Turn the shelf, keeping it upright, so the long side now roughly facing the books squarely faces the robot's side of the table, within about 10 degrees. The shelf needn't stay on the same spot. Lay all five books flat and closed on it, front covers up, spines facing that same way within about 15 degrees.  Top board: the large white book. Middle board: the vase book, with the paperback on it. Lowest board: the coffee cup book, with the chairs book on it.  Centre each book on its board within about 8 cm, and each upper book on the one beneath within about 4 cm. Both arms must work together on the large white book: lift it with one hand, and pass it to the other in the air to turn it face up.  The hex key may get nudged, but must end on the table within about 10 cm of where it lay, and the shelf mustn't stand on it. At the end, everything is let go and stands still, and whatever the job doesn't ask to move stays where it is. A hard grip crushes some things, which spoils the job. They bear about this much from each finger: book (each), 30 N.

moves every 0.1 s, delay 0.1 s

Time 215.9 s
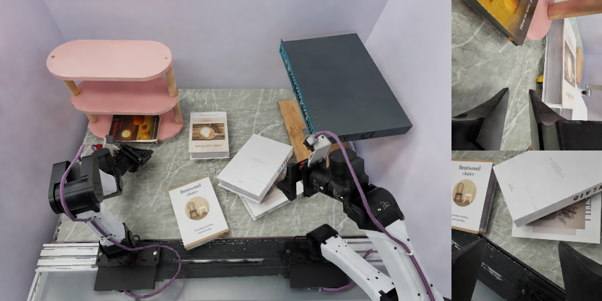C558 R549675336447557563584522550080 L432727385537537585547413518024

L530502487502531508491
L530504485502531508495
L534506483502531507492
L535507481502532507495
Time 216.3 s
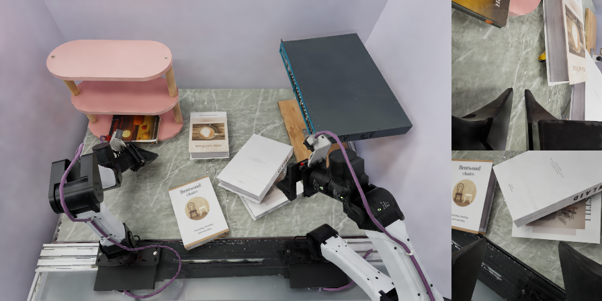C558 R549675336447557563584522550080 L438727383554539575557418502015

L535508480502531506493
L534508480501531506500
L534509479501531506500
L534508479501531507500
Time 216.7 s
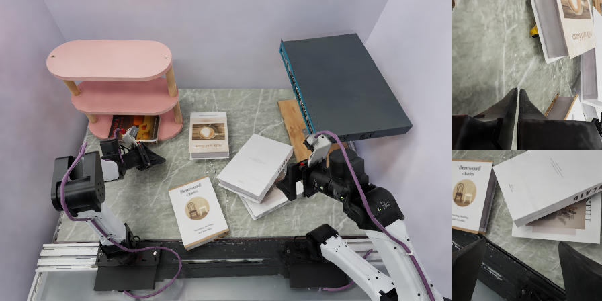C558 R549675336447557563584522550080 L447729379568542559562424482005

L534506478501530507495
L533505477501530507495
L533502478500529507500
L533501478500529508500
